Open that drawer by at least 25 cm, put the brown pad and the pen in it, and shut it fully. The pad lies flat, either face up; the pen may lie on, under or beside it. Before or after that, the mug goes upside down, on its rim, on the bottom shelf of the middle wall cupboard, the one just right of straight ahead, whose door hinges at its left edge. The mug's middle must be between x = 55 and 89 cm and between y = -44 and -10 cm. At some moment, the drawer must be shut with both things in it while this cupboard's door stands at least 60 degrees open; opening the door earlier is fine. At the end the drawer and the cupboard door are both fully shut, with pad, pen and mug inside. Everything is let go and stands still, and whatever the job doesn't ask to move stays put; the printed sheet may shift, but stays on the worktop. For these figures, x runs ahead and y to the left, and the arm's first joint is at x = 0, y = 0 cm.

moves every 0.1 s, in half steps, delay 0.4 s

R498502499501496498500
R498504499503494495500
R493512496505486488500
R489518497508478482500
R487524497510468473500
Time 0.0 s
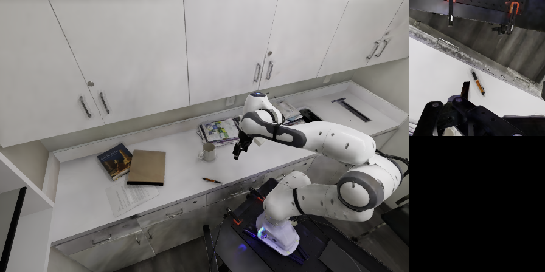C545 R547712423489598485438481424088e621631335

R483530498512462466500
R482530501513458464500
R480530503513458464500
R479526505513458464500
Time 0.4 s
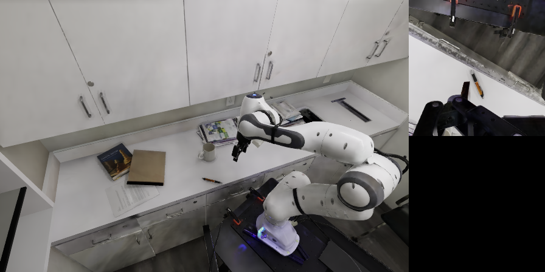C545 R546713422492599486440484421088e621631335

R479524507513458464500
R478520510512456464500
R478520510512456464500
R478518510511456462500
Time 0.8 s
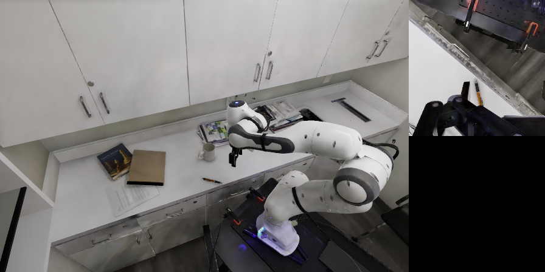C545 R543718419513599493456499410088e617627340

R477518508509456463500
R477518506509456463494
R477516506507456461494
R477516506507456461491
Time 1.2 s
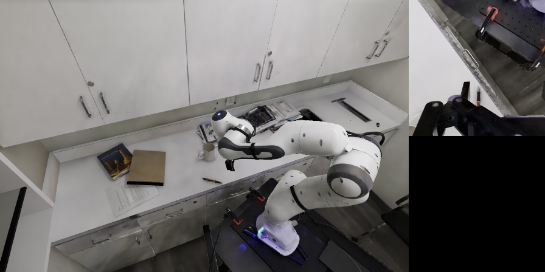C545 R541723418530595503477511403088e611624345

R477514506504458460500
R476514504504458460492
R476514504504458460500
R476514502504458460493
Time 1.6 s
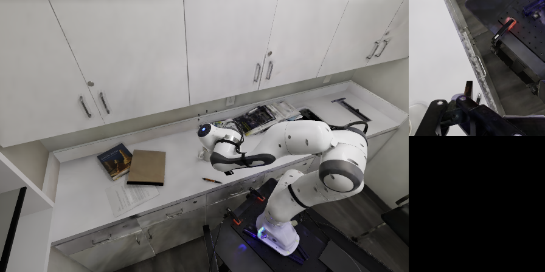C545 R538727417544589516501517402082e603621349

R474514502502458458500
R474514502502458458492
R472516503502458458495
R469516502500460459491
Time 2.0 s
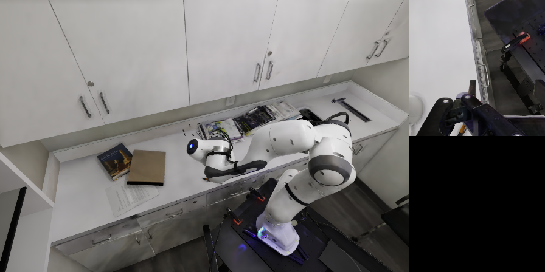C545 R536730417553580527522518404074e596619353

R467518500500460459500
R465518501500460459492
R465520501499460457500
R463522499499460457491
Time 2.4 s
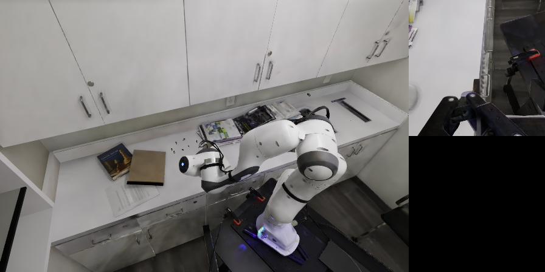C545 R533734416560570540545513411065e586619358

R460524498497460457500
R458526496497460457491
R456528497497460457500
R455530495496462458491
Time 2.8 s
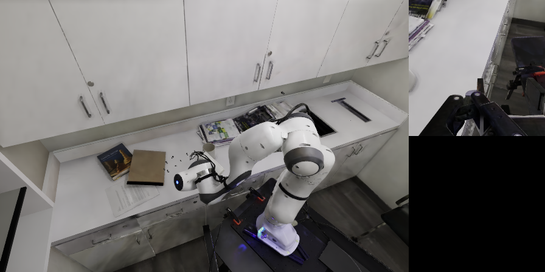C545 R529738414562557554565500424056e575620363

R453532493496462458500
R451534492496462460492
R449536492496462460500
R446540489494460460491
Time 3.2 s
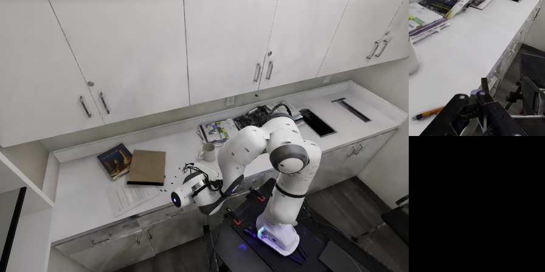C545 R525743413560546565578485439047e563623366

R446542489494460458495
R443546488494460458492
R441548486494462460500
R438552485494462460500
